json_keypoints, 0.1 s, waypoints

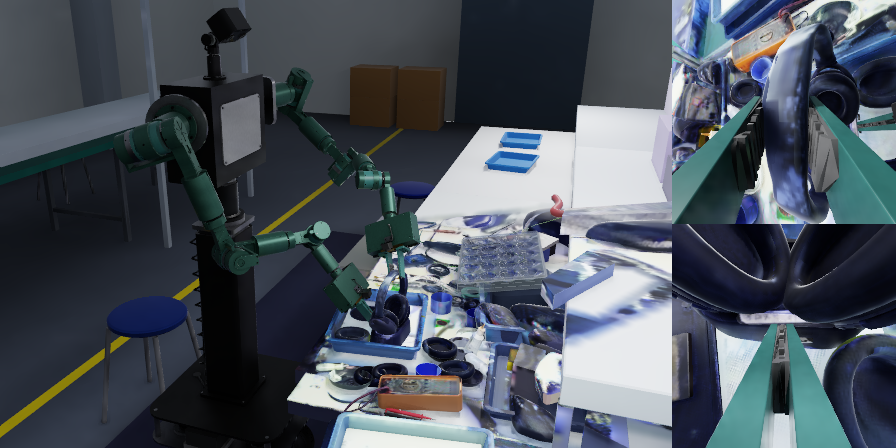R 480 -97 56, 66 -2 -75, -3 -100 0, 0. L 546 -90 208, 31 -62 -72, -90 6 -43, 24. Camera 945 -1676 950, -32 88 -34, 94 34 0
{"right": {"points": [401.0, -94.2, 145.8, 480.6, -86.6, 55.7, 479.9, -106.6, 55.7]}, "left": {"points": [509.3, -15.9, 294.1, 526.5, -89.1, 198.1, 565.8, -91.6, 217.0]}}

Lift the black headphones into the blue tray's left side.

{"right": {"points": [401.0, -94.2, 146.0, 480.5, -86.6, 55.9, 479.9, -106.6, 55.8]}, "left": {"points": [508.3, -16.3, 324.1, 537.2, -89.8, 233.2, 555.1, -90.9, 241.9]}}
